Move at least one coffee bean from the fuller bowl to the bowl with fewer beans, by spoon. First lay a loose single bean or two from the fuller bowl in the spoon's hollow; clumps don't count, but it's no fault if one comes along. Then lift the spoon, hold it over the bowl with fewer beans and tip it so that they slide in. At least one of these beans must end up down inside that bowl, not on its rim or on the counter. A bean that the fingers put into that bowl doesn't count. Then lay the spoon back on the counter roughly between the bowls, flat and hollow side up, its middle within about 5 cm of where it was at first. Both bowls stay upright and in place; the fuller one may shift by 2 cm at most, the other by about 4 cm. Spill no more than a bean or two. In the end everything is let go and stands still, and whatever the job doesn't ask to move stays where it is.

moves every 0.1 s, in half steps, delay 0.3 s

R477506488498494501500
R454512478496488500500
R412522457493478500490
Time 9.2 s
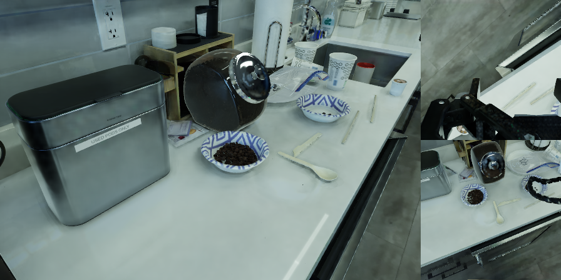C533 R633548405526596507404526487087e641450288

R381530441489470502490
R359534428488464503487
R353536422486462504494
R352536423485460502489
R353536425485460502493
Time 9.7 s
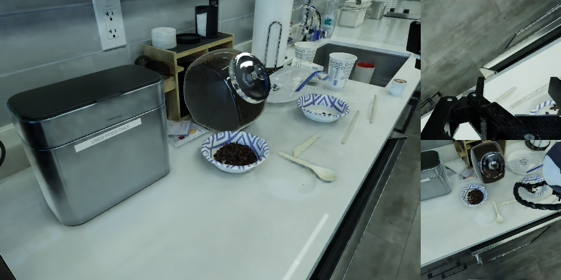C533 R618552399525597507407526473076e641450288

R351538431484460500489
R350540436482460501494
R344540446483458503489
R338540455483458503494
R333542462481458504487
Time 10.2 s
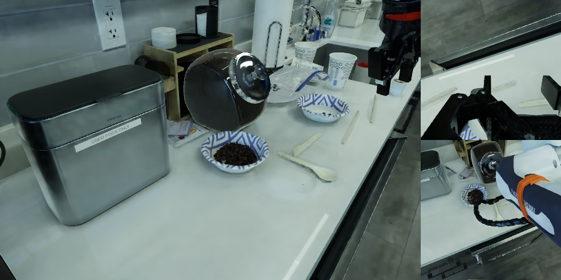C533 R589560384523597506417523449058e639450291

R329546467480458502492
R324548475480458502488
R320550480480458502494
R319552490480456502495
R319552501480456502500
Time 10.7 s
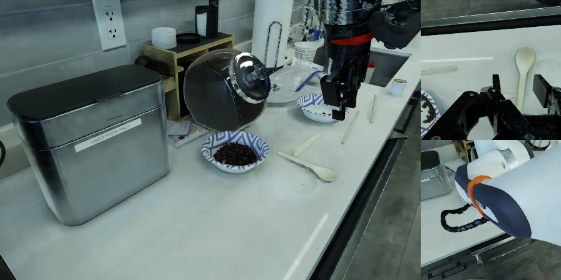C533 R561567374522598504434517427044e629450304

R320554522482456501500
R322556537482456501500
R337554558483460499500
R350552573485462498500
R379542582488470496500
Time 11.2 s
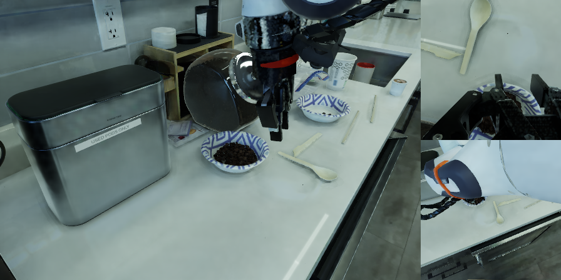C533 R529576372518598499457508410039e612457322

R400534583491474496500
R427524572492482495500
R444514559493486497500
R464504540496490498500
R478496525498494497500
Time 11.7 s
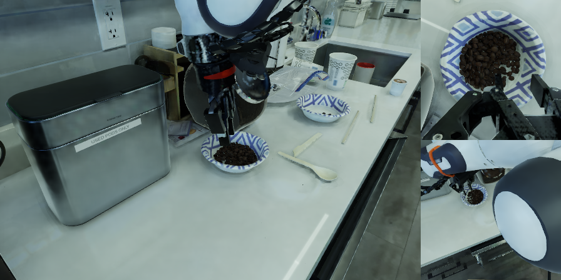C533 R509585383518598496474501404039e597471338

R490492515500494496500
R495490510501496495500
R498490508502496496500
R500492507
R500494507
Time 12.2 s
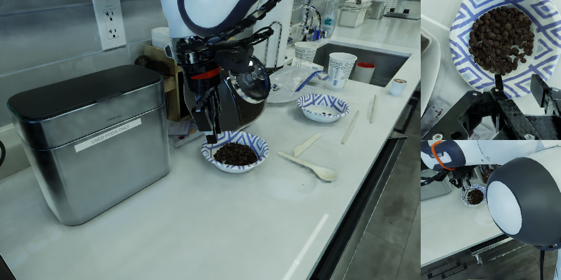C533 R504587387518598494476499403039e592477343

R501496506
R500500504
hold
hold
hold
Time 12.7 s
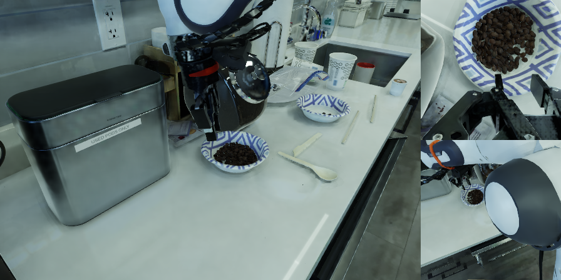C533 R504586388520598495478500403039e592478342

hold
hold
hold
R504510500503502498477
R512520500506502499477
R516538500511506498480
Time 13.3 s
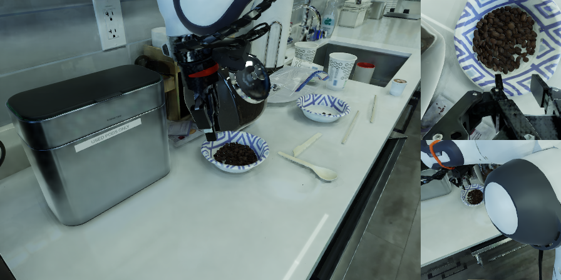C533 R504586389520598495478500403039e591478343

R522554498515508498490
R519560496513508499500
R515560493512508500500
R509550492508506502500
R506542494507506503500
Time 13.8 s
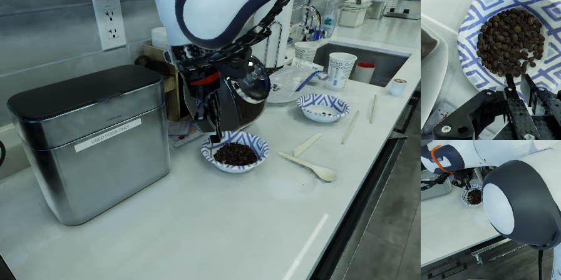C533 R507591389523597500477505403016e591479342

R502530496505506504500
R502524496503506505500
R501516497503506505500
R500512496503504505500
R501508495503504505500
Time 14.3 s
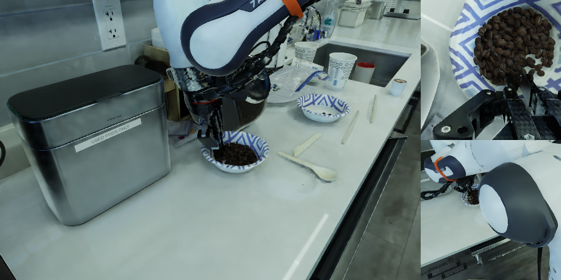C533 R508598389524597502477508403016e589480343

R501508495503504505500
R501508495503504505500
R501508495502504503500
R506506494
R506504494
R506504494
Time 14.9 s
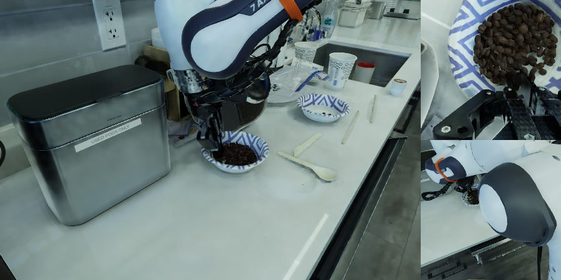C533 R507599389523597502476508403016e589481343

R506504494
R507504496
R507504496
R505504497
R506504499
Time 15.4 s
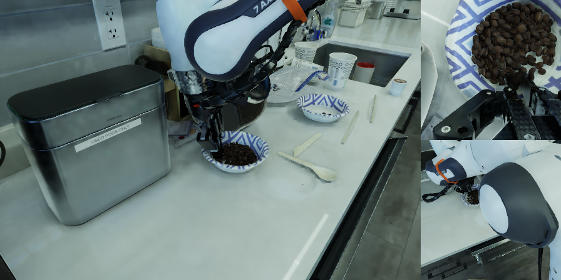C533 R507599389522598503475509404016e590480343

R506504499
R506504499
R506504499499502498483
R506504499499502498483
R506504499499500498486
R504502500499500498493
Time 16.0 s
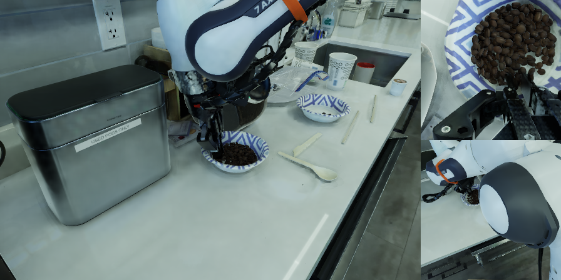C533 R507599389522598503475509404014e590480342

R504500500499500498493
R504500500499500498493
hold
hold
hold
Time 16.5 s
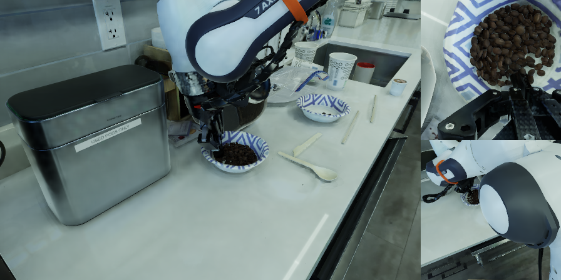C533 R507600389522598503474509404006e590479342

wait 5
R503482501
R503462501
R508428498
R512396493498502501493
R547392474497510502493
R583402452495520503493
R618432436493526504493
R639454428493532504493
R645472427494534506493
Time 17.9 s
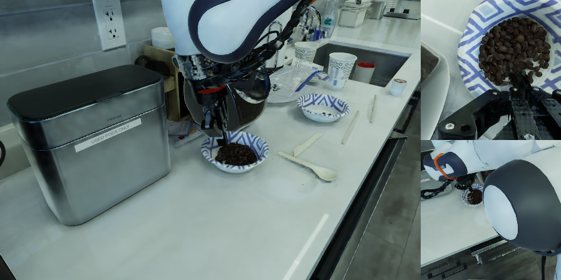C533 R512589388522597502470509405006e595473339

R643478428497538507493
R642482434498540508493
R641482439499544510493
R639490452497546511493
R637500460500550512493
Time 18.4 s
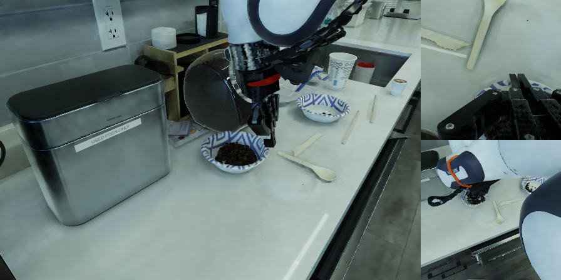C533 R540587377523597492450505413006e610460328

R601518474502540511493
R564534483502528511493
R522534489502516508493
R495530496502508508493
R479518503501504506493
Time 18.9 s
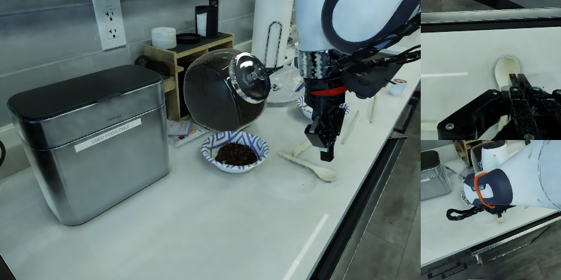C533 R566592370518597485429502429006e621453318

R473512509501504506493
R469506511501502506493
R470504513501502506493
R472498512
R473496514
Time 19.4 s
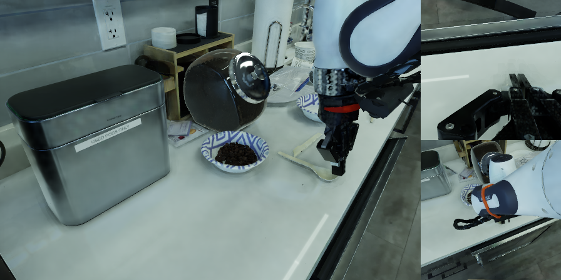C533 R569597368516597484427501432006e622453318

R473492514
R473492514
R473492514
R473492514
R475492513
R479492508
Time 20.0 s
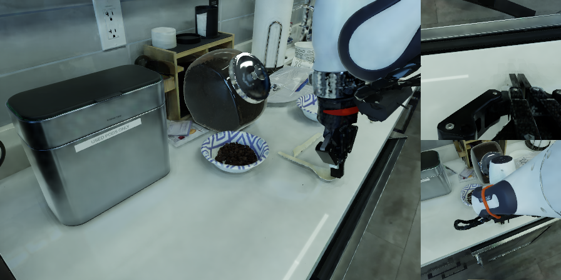C533 R568598368516598484427501432006e621453319

R484496505
R488500500
R493502497
R497502495
R500500496
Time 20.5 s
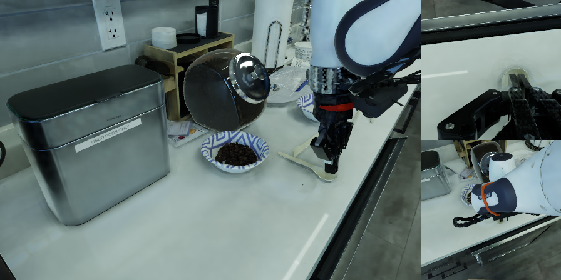C533 R566597370514598485426500433006e621453319

R501498497
R502496499
R503496498
R503496498
R503496498
R503498498
R503496498
R503496498
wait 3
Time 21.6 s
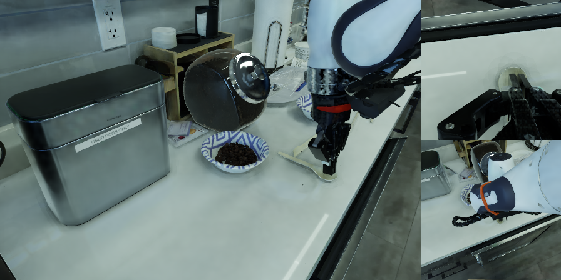C533 R565598369514598485426500432006e621453320

hold
hold
hold
hold
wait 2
R502502499500500500514
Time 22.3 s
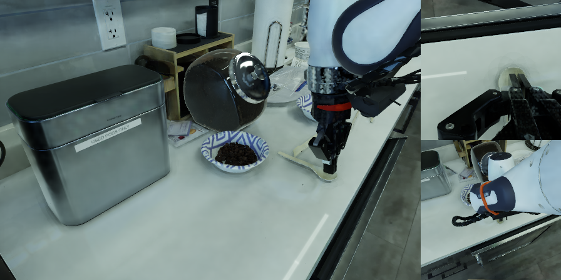C533 R565597370514598485426500432006e621453320

R502502499500500500508
R502502499500500500508
hold
R502492499
R500482500
R491472512499500498506
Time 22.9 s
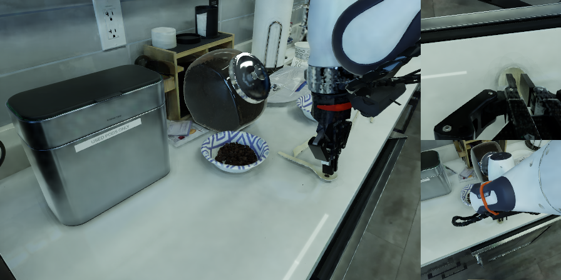C533 R565597370514598485426500432014e621453319

R478464525498498497506
R463470543495498496515
R450482556494500494511
R447510560491500493508
R450536560490500492500
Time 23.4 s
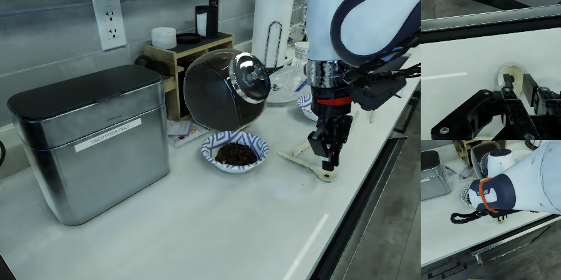C533 R564592371515598484426500432023e621453320

R464556549493500492500
R480564540496500493500
R492556530500500493500
R496544528503500493500
R496532528505502497500
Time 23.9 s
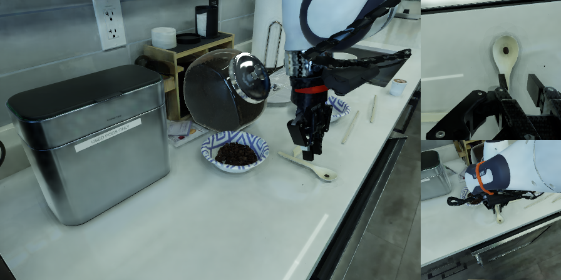C533 R556594376516596479427497432031e617456327

R496526528506502499500
R496522528508502498500
R495522526508502498500
R495520526508502498491
R495520526506504499491
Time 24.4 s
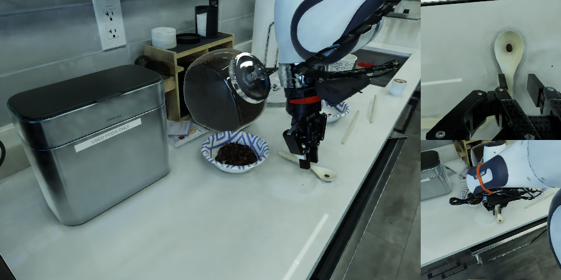C533 R556598377518596477427497431031e614459331

R495518526506504499494
R495518526506504499500
R496516521505502497500
R497512514
R497506507
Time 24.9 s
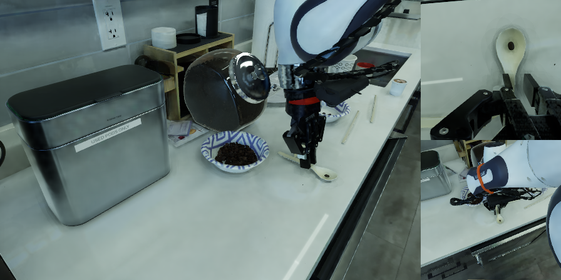C533 R556599378518596478427498432022e614459332

hold
hold
R501496497
R501496497500500500477
R502496496500500500477
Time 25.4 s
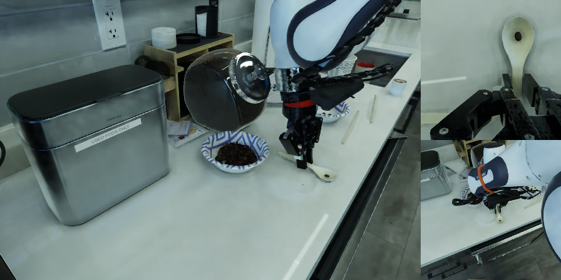C533 R556601380519596479426500432022e613461334

R503496498500500500481
R503496498500500500489
R503496498500500500489
R503496498500500500489
R503496498
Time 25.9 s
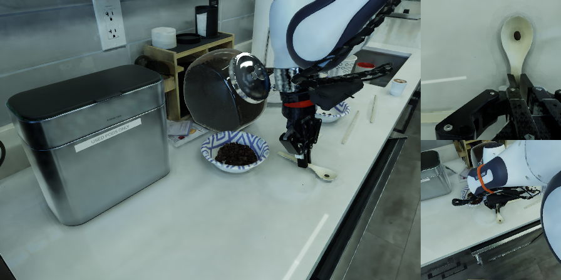C533 R556601381519596480426500432011e612461334

R502496496
R502496496
R502498496
R504498495
R504500495
R504500495
R502500496
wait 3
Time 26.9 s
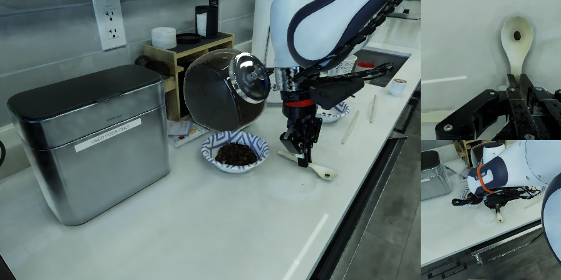C533 R556601380519596480427500432011e613460334

hold
R499484498
R500470500
R501436502
R500408504
R511396533503506505490
R521394562507510508490
R539424596508514509490
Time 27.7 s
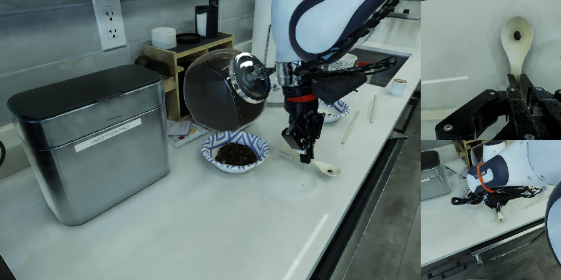C533 R557595380520596480426501432011e615458331

R552454618509518511490
R556480629509520511490
R553496636510520513490
R547502640513520513490
R541504643513520513490
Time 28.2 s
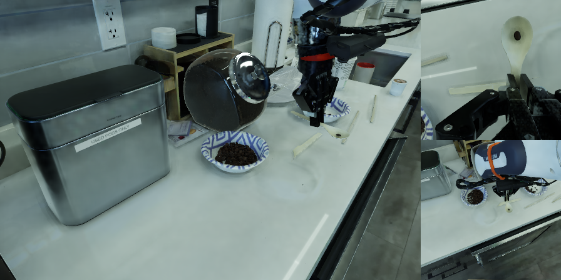C533 R565580396514598486420503441011e621455325

R539506647514520512490
R538508650515518514490
R537508655521518515490
R535506656524518516490
R528504651531516521490
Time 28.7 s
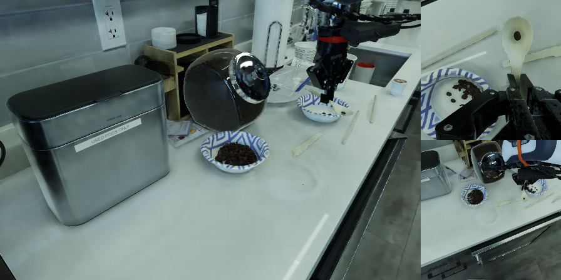C533 R577577419506600494411503454011e624456330

R522502645539512523490
R505502614545506524490
R494502583548502522490
R490508546551498523490
R492510521553498522490
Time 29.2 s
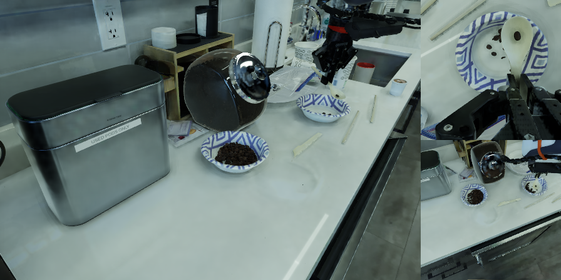C533 R584575443497599514407502464011e626458335

R499510503552498520490
R508508493553498519490
R510508485553498519490
R507508480551498519490
R502514480545498517490
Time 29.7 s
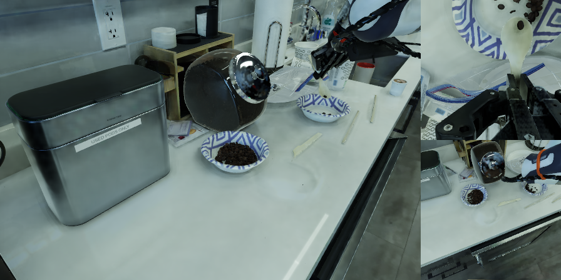C533 R582576452483587546406500465011e626458336

R501518486540500516490
R500520493533500513490
R502520499527502510490
R500516504517502506490
R500512507509502504490
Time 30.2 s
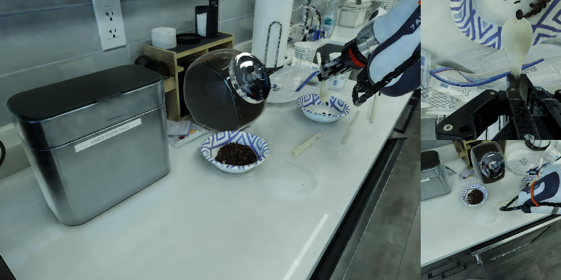C533 R583576448473565571407500464011e623460339

R499508510
R501506509
R501506509
R501508509
R498508508
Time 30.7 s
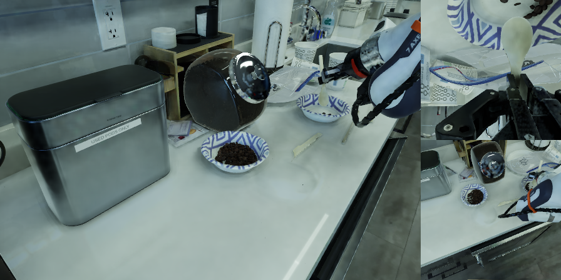C533 R583577448471560575406499465011e621463343

R498506508
R498502508
R497500507
R498498504
hold
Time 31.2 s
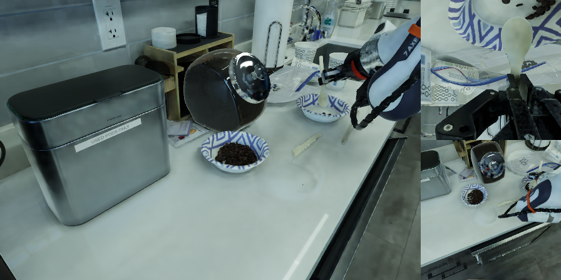C533 R583578448472559576406499465011e620464345

hold
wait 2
R500498500490500495490
R498496504480500491490
R497490507467498487490
R496480509457498483490
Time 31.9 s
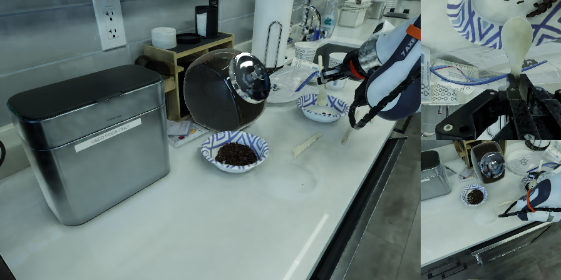C533 R583578449472559576406499465011e621464344

R499472505448498480490
R501470502443498478490
R507474496439498476490
R515480493436498475490
R519492481437498472490
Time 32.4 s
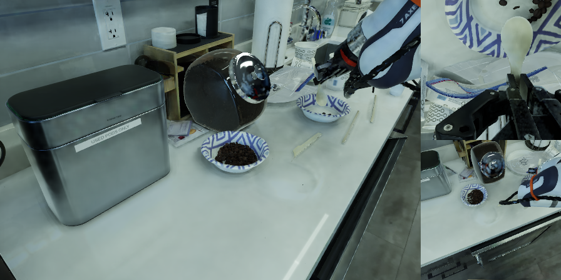C533 R581579451478580556406499465011e624460339

R518502471435496474490
R500512434441490475490
R486518406443486476490
R469522381453480479490
R458518367460478480490
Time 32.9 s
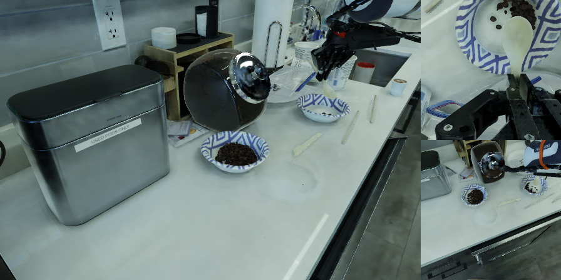C533 R582576446493598520406500465011e626458336

R453512360468476482490
R454506357474474483490
R458502355479476485490
R464498351482476485490
R469496346482478485490
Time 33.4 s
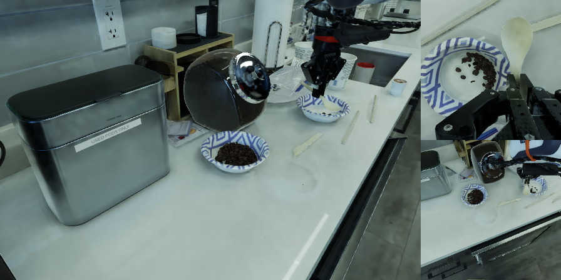C533 R573580425502600497411500454011e623458336

R470494345484478484490
R470498348485480486490
R469504351485480486490
R483536378487484487490
R494568404490488487490
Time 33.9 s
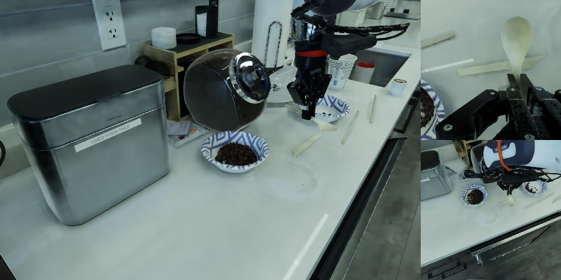C533 R558583397511598485421499438011e619457331

R510578443494496490490
R516582476499500494490
R520566498
R520550507504500495490
R520532509504500495490
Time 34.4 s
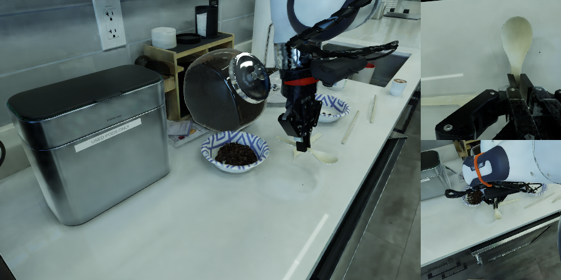C533 R552591379517596479427498432011e616458330

R521522511506500494490
R521514511506502494490
R521510511506502494490
R521506511504500495490
R521504511504500495490
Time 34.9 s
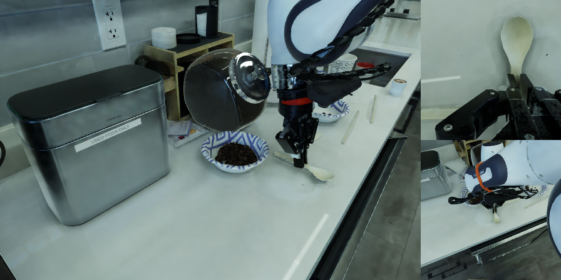C533 R552600378517596478427497432011e614460334

R521504511504500495490
R521502511506500494490
R517502509504500495490
R514502503
R509500499
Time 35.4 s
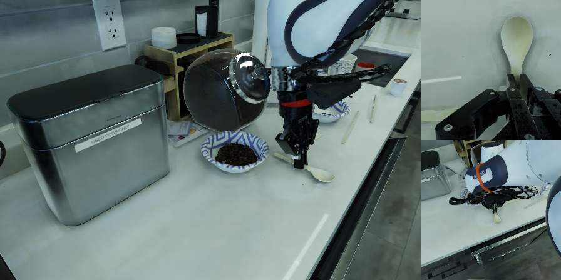C533 R553600378518596479427498432011e613461335

R504500500
hold
hold
hold
hold
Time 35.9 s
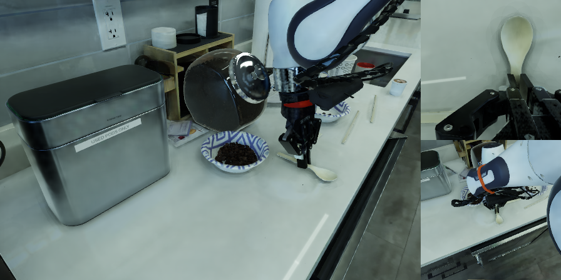C533 R555601379519596479427500432011e614461335

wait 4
R499498498501500502519
R500498500501500502519
R502498499500500500518
R503498498500500500510
R502486499
R502474499
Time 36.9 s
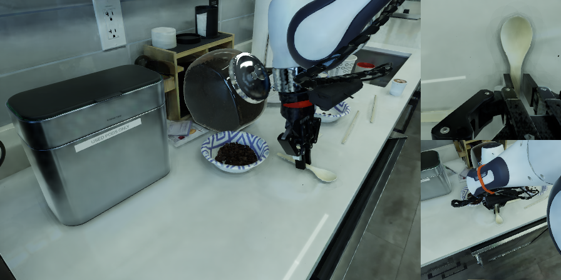C533 R555601379519596480427500432028e614461335

R502450499
R504430495
R505418492
R503416489
R500426488
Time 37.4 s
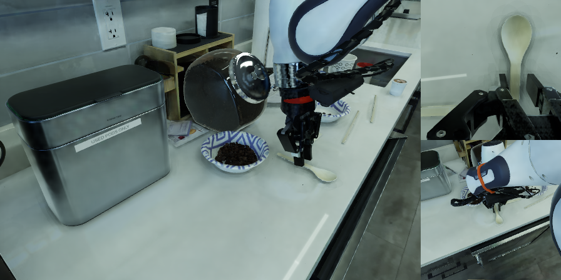C533 R554597380518597482427501432030e615459332

R498438489494500501500
R498460489492498502500
R497476490489498502500
R497488490489498502500
R494494490489498502500
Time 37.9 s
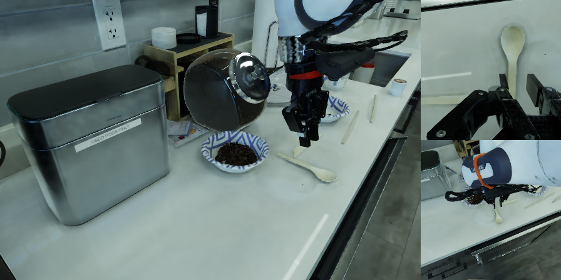C533 R555584380519597484426503433030e618455326

R494494490489498502500
R494494490489498502500
R492494495492498502500
R493496500
R494498501
